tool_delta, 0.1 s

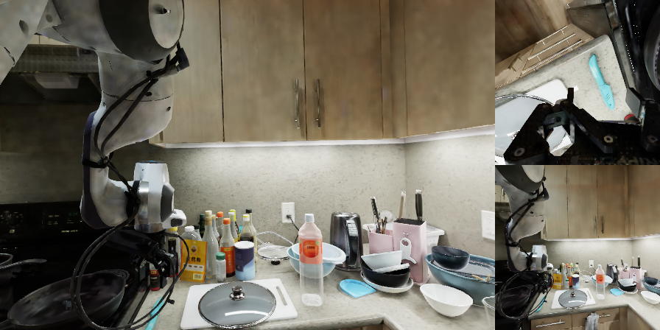R -278 327 674, -10 98 19, -94 -15 31, 71. Camera 493, 0 1 100, 100 3 0

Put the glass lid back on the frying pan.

R460469515498498490499
